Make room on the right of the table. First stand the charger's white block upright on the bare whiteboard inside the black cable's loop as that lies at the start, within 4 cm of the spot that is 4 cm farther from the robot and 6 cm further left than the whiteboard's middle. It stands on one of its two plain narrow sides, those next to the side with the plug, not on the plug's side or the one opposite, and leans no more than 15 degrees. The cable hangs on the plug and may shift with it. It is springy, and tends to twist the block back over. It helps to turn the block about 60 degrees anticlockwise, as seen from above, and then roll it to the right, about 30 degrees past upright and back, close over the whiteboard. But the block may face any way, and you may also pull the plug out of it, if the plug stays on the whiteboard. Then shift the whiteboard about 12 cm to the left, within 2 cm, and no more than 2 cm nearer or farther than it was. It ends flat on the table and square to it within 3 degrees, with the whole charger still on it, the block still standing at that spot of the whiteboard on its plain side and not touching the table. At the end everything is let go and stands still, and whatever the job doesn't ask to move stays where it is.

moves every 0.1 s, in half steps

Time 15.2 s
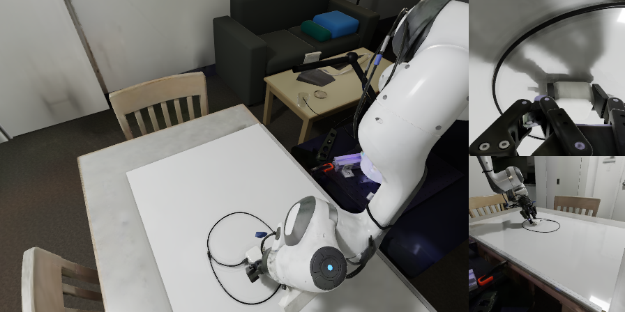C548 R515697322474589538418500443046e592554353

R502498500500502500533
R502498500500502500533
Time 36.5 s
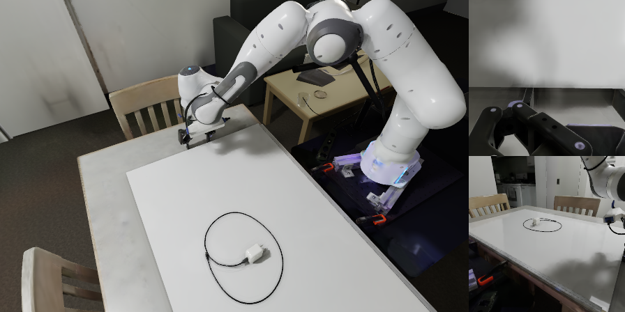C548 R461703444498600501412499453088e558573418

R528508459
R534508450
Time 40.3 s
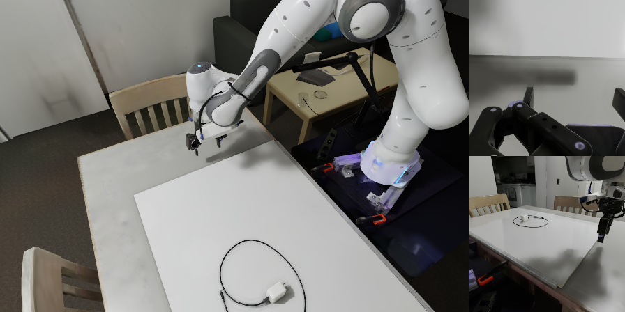C548 R473690423500600499412500453088e568555409

R496504499
R498504498
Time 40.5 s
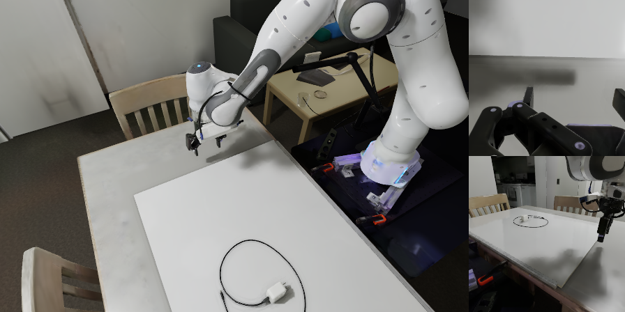C548 R473689423500600499412500453088e568555410

R498506500
R498504502
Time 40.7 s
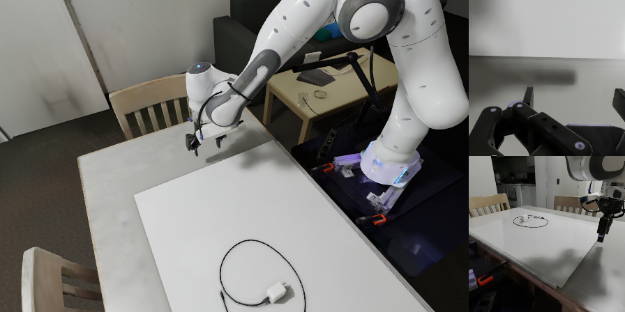C548 R473690423500600499412500453088e568555410

R498504502
hold
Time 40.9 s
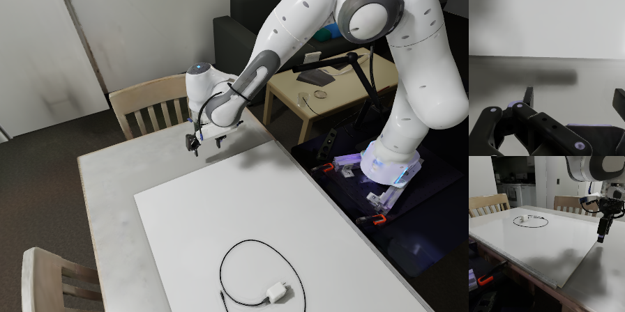C548 R473690423501600499412500453088e567555410

hold
hold
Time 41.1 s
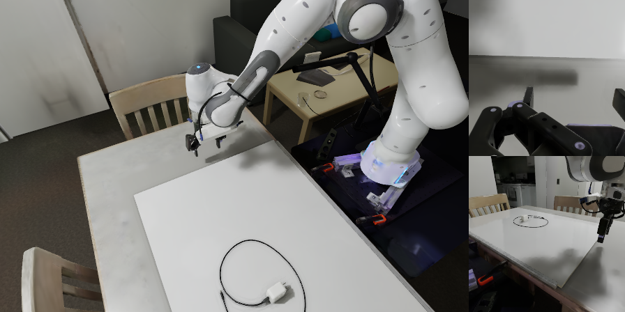C548 R473690423501600499412500453088e567555410

hold
hold
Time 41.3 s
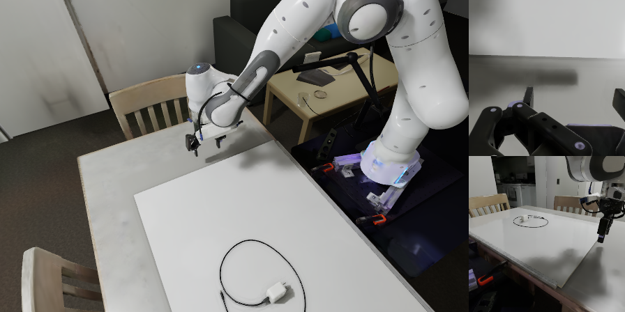C548 R472690423501600499412500453088e567555410

hold
hold
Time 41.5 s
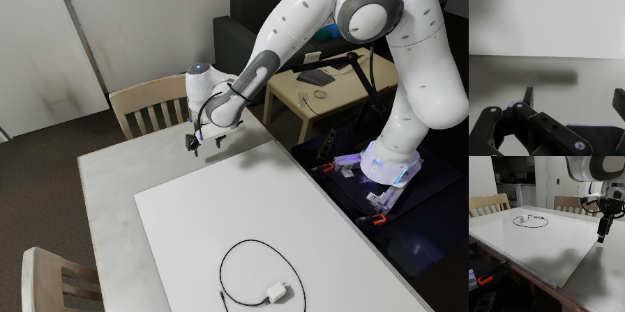C548 R472690423501600499412500453088e567555410

hold
hold
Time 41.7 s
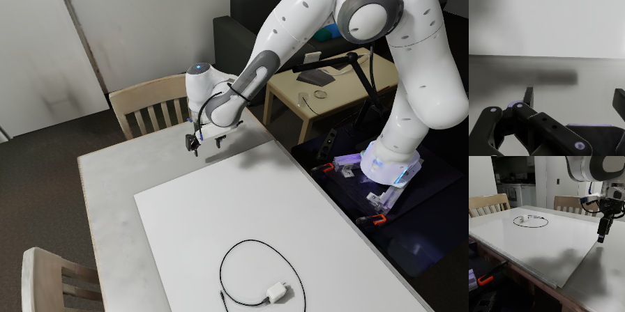C548 R472690423501600499412500453088e567555410

hold
hold
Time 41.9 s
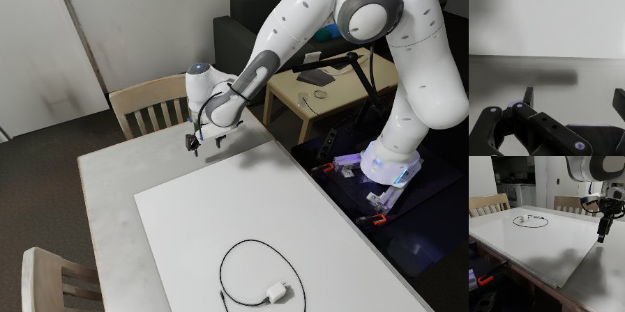C548 R472690423501600499412500453088e567555410

hold
hold
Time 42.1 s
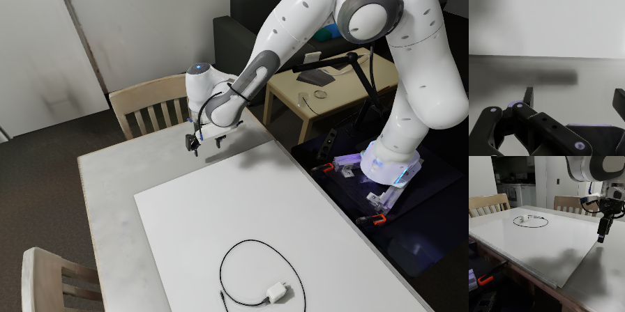C548 R472690423501600499412500453088e567555410

done
